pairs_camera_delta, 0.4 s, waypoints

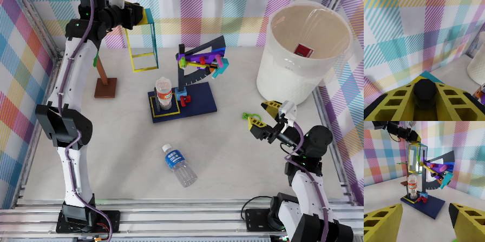R 229 -26 827, -72 -61 32, 69 -63 36, 62. L -144 -357 868, 52 -51 68, 85 41 -33, 24. Camera 948, -1 -50 -87

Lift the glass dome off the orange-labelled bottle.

R: position x=+0 y=+0 z=+0 grip=+1 | L: position x=+1 y=-28 z=+31 rotation rx=+9.5 ry=+2.2 rz=+0.5 grip=-24
